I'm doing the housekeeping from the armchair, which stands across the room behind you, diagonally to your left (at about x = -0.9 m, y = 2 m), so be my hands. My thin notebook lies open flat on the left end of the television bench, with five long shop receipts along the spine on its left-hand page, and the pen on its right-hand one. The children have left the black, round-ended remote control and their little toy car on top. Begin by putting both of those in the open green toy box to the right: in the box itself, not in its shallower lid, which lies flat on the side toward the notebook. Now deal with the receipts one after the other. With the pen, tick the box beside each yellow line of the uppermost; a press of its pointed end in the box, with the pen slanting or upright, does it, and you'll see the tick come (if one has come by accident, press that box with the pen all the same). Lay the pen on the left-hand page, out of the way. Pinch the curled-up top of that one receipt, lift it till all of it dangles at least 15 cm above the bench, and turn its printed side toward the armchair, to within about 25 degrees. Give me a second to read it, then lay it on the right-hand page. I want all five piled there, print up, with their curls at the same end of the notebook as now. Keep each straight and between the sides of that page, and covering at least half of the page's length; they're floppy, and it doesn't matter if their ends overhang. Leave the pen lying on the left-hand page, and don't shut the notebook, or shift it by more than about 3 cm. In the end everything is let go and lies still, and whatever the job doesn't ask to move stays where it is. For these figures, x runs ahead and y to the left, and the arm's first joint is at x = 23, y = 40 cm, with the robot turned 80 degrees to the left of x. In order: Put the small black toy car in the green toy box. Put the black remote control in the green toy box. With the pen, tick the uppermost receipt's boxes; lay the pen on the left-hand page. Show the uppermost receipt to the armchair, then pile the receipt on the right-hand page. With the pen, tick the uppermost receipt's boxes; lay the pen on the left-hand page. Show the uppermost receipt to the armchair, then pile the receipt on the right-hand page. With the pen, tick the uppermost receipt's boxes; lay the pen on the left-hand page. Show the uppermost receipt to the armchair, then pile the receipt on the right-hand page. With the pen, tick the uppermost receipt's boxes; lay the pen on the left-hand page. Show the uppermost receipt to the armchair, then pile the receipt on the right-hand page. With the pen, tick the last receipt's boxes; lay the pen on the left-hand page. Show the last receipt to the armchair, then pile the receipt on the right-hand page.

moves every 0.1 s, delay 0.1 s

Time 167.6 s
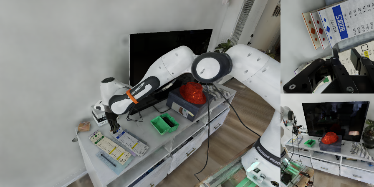C532 R465663402505600495552493415028e565542379

R504483474501529495500
R504483474501529495500
R504483474502530495500
R504484475502530495500
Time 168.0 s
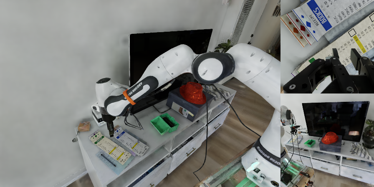C532 R463660394507600494530492405028e563540375

R504484475502530495500
R505484475502529494500
R505484475502529494500
R504484475502529494500
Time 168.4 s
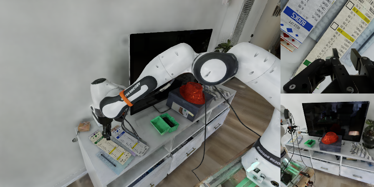C532 R461657386509599492502492400028e562539370

R502485476503530494500
R502485476503530494500
R503488485502522495500
R503488487502520496500
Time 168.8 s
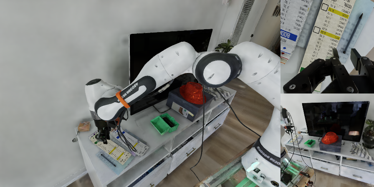C532 R460654377511599491475494403028e560537366

R504489489502519496500
R504490490502519496500
R505491493502514496500
R505491494502513496500
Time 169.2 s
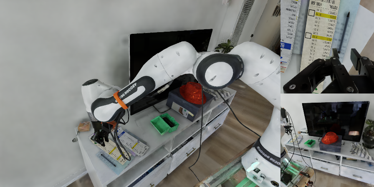C532 R459652372512599490458496409028e559537363

R505492495502512496500
R505492494502512497500
R504492494502512497500
R505492494502512497500
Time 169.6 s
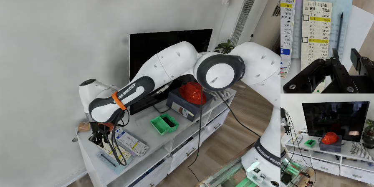C532 R459651370513599490451497413028e559537362

R505492495501512497500
R506493498501509497500
R507494500501506497500
R507495502501505498500
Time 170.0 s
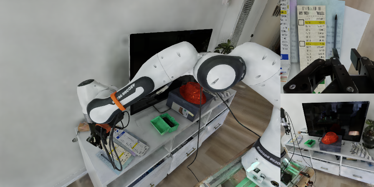C532 R458651367513599489444499417028e559537361

R507496503501504498500
R507496503501504498500
R507496503501503498500
R506496502
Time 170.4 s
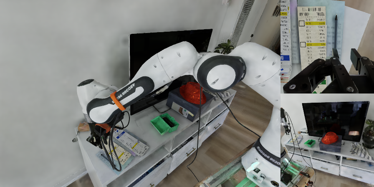C532 R459650368514598490443499418028e559537360

R505496501
R504497500
R504499499
R503500499
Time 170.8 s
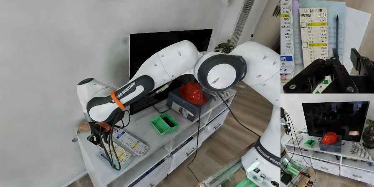C532 R459649368515598490442500419028e559536361

R502501499
hold
hold
hold
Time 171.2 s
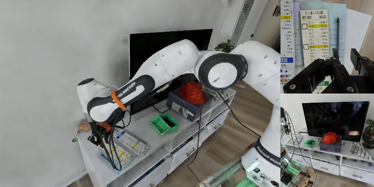C532 R460649368515598490442501419028e559535360

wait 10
R501512498
R504523497
R508537494
R509547493500501500500
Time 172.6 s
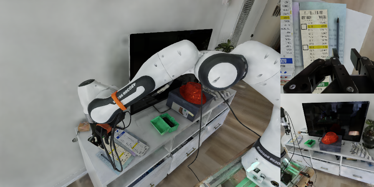C532 R461651368515598490442500419028e559536360

R508547493
R506546494
R504542495
R501531497
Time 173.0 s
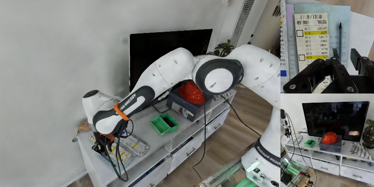C532 R464665365515598489441500419028e558540360

R499528499
R497524500
R496522501
R495521501
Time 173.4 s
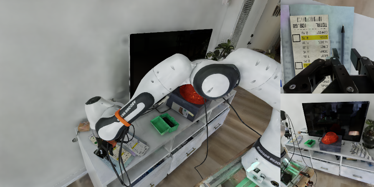C532 R466671365515598489441500419028e557543360

R494520501
R493519501
R493516501
R492516501
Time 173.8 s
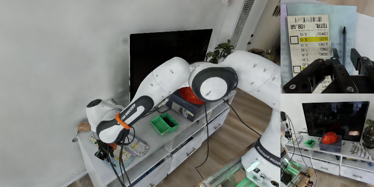C532 R466674365515598489441500419028e557546360

R493516502
R493517502
R493516502
R493514502
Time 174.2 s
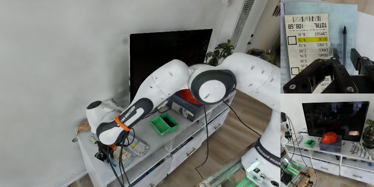C532 R466677365515598489441500419028e557548360

R493511502
R494509502
R494508502
R495507502
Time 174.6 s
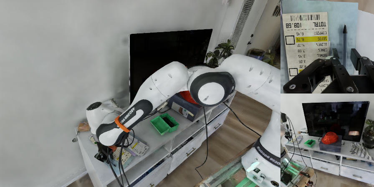C532 R465678365515598489441500419028e556550360

R496505502
R498503502
R500502501
R502502501
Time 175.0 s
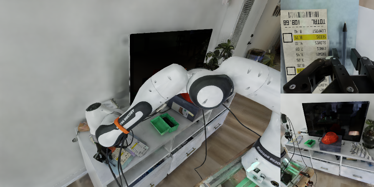C532 R464679365514598490441500419028e556552360

R503502500
R503502500
R503502500
R504502500500501499472
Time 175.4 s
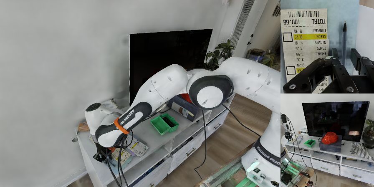C532 R463679365514599490441500419028e556552360

R504502500500501499472
R504502500499500499476
R505503499499500499485
R505503499499500499493
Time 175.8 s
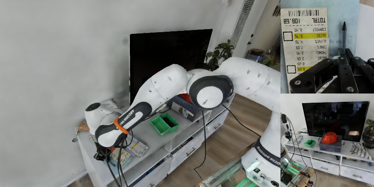C532 R463679365514599490441500419007e556552360

R505502499499500499493
R505502499499500499493
R505502499
R505502499
R505502499
R505502499
R505488499
R505474499
R507459502501500502493
R510444506503500505493
R515446513507500510493
R523453519511500514493
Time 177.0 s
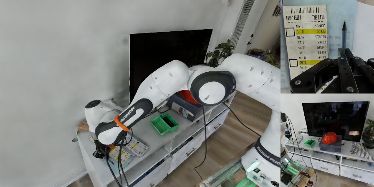C532 R460671367508599493441499419007e557545360

R531465522513500516493
R537473522513500517493
R539476521513500517493
R539476520513500518493
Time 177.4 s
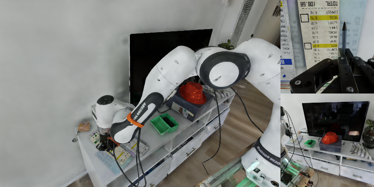C532 R463667375489599507442500419007e560531358

R537474519513500518493
R535473518513501518493
R529475511509501512493
R526479509507501511493
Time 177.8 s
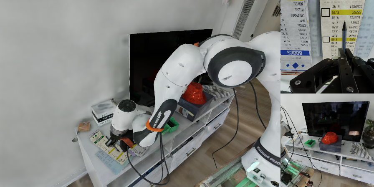C532 R468665382473594520442501418007e561524352

R522481509506501511493
R520483512506501512493
R517488509504501509493
R514495505502502506493
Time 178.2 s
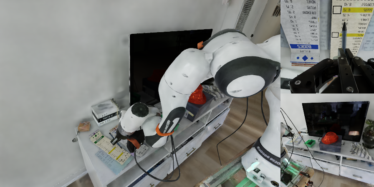C532 R472662385462588528443502418007e561524342

R510499503500502504493
R508501504500502503493
R507502505499502503493
R506502506499503503493
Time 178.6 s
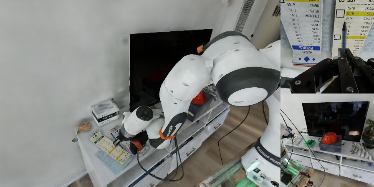C532 R474664385461588529444502417007e560526338

R505501505499503503493
R504498505500503503493
R502495504500503503493
R502494504499503503493
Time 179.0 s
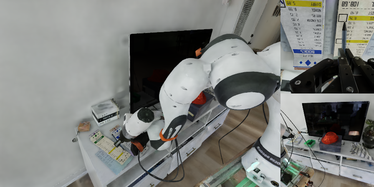C532 R475666385461587529443502418007e559527337

R501493504499502502493
R502493505499502502493
R503494504
R503495503
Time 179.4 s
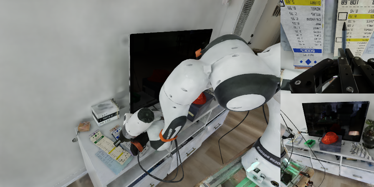C532 R474665386460587529442501418007e559528337

R504497501
R505498499
R504497499
R503497499
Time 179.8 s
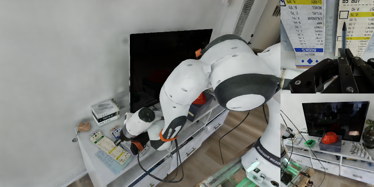C532 R475665387460587529441500419007e559527337

R501496499
R501497499
R500498499
hold
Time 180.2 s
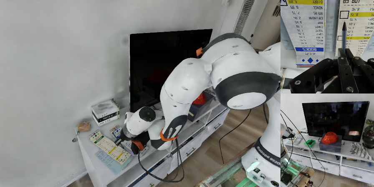C532 R475664387459587529442500419007e559527337

hold
R500502499
R500502499
R500502499
hold
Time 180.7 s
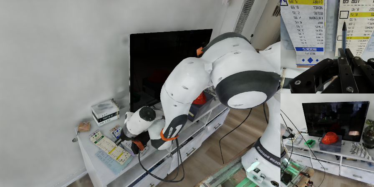C532 R475664386459587529442500419007e559526337

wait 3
R497506501
R494511501
R494511501
R493513502
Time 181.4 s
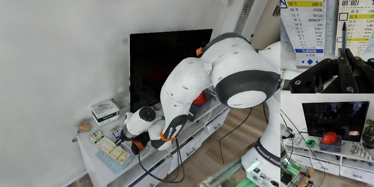C532 R475665386460587528442500419007e559526337

R494516503
R494515503
R494516503
R494516503
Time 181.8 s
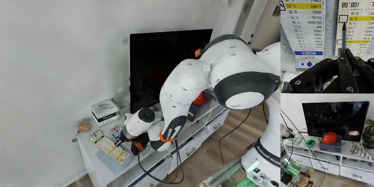C532 R475666386461587528442500419007e559528338

R493516502
R494513502
R495511502
R497509501
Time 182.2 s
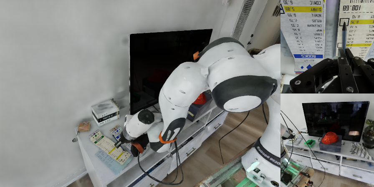C532 R475669386461588529441500419007e558529338

R499507501
R498507501
R498506500
R498506500
R498506500
R498506500
R498506500
R497505500
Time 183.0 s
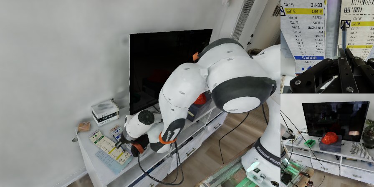C532 R476670386461588529441500419007e558530337

R496504500
R497503500
R496492501
R495481502
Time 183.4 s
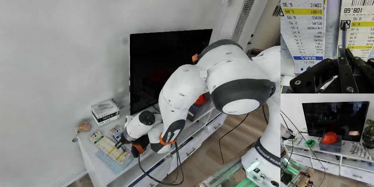C532 R476670386460587528442500419007e558531337

R484478511
R474476519
R468478525
R468482526
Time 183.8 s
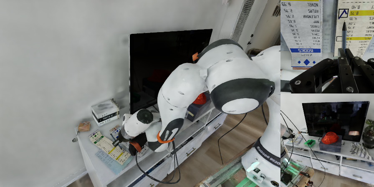C532 R471667388458586529442500419007e558531339

R474486521
R482496515
R489504509
R494507504
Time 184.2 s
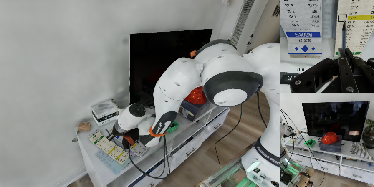C532 R463664394458586529441499419007e558532345

R496510502
R498511502
R498507503
R498506504
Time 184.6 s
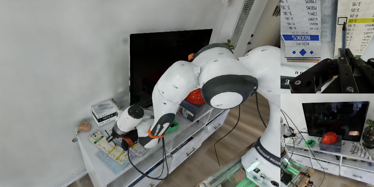C532 R462668394459586529442500419007e557535346

R497505504
R497505504
R499504504
R500504503
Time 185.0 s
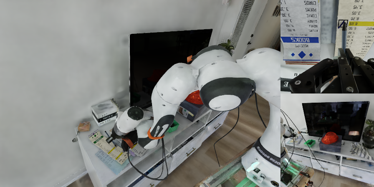C532 R462669394459586529442500418007e556536346

R503504503
R505504502
R505504502
R505504502
R505504502
R505504502
R505504502
R505504502
R505504502
R505504501
R505504501
R505492500
R505481500
R505478488495501493493
R504476476491501488493
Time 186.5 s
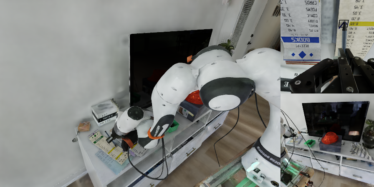C532 R462669394459587529442500418007e557535347

R502476465488501484493
R499476461487499483493
R498478460487498482493
R498483460487498482493
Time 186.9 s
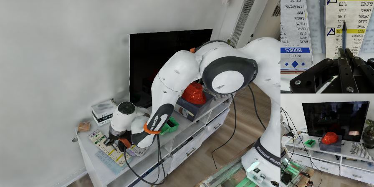C532 R464668382476595518440500420007e560529355

R498487460487498482493
R498490459486499482493
R496495462486499482493
R494502465485499482493
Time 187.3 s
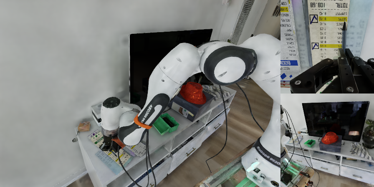C532 R465666372493599507440501420007e561529359

R493513477486499485493
R492519487488499488493
R491521494490499491493
R491519496493499494493
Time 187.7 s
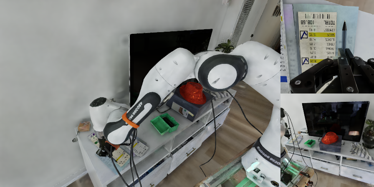C532 R466670366509600496441502420007e559537360

R490513496495499497493
R490507495496499499493
R491503494497499499493
R492500494497499499493
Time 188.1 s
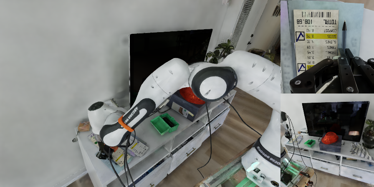C532 R466678366512599493441502420007e557546361

R493499494497499500493
R494499494
R494497494
R495497494
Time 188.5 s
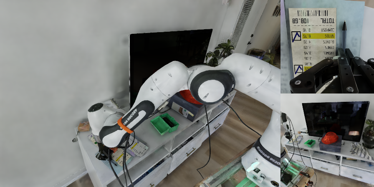C532 R465679366513599493440502420007e557549361

R495497494
R495497494
R495497494
R495497494
R496497494
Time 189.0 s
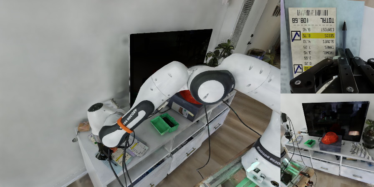C532 R465679366512599492441501419007e557549361

R497497495
R499498497
R500498499
R501498500
